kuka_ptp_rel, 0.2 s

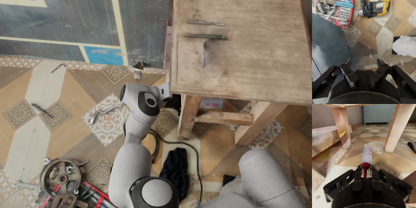R joints 35 76 -65 -122 22 113 67, 239 -633 63, -84 -27 -47, -30 95 -1, 23. L joints -1 -42 -1 -153 1 114 45, 335 271 327, 4 2 -100, -100 5 -3, 85. Camera 301 -171 1057, 9 -39 -92, -98 -22 0

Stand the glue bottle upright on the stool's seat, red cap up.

R: PTP_REL {A1 1.04, A2 -2.64, A3 -2.40, A4 0.81, A5 0.35, A6 -1.07, A7 -1.21}
R: GRIP(0.0)
